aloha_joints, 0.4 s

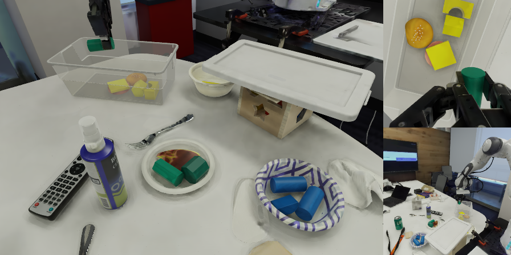R joints -25 39 8 -110 -10 148 25, 592 -178 170, -1 0 -100, 59 81 0, 27. Camera 844 420 405, -51 -57 -65, -74 67 0
[-0.431, 0.673, 0.132, -1.926, -0.182, 2.576, 0.443, 0.31]

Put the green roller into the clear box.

[-0.482, 0.719, 0.084, -1.808, -0.126, 2.523, 0.485, 0.00]
